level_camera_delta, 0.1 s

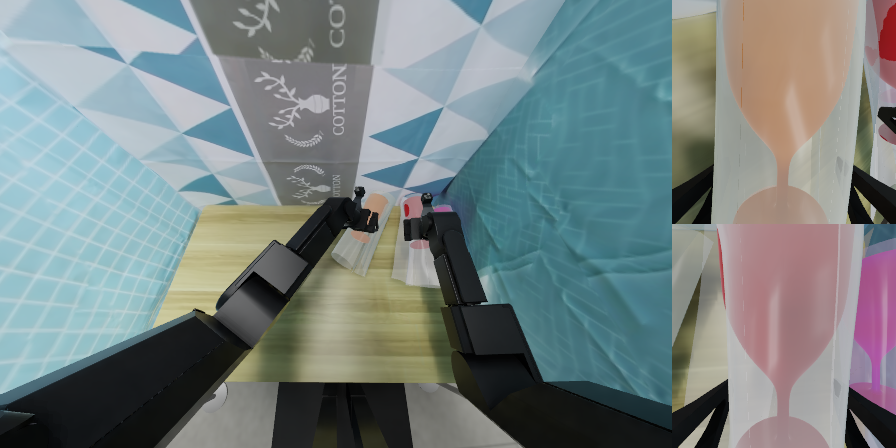R 283 565 294, 11 94 33, 99 -11 -4, 82. L 101 577 323, 54 83 10, 79 -47 -39, 87. Base. Camera 667, 0 87 50, 100 0 0

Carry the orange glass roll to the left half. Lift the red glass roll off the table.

R500500500500500500495 L498499500500500500497 B500500500
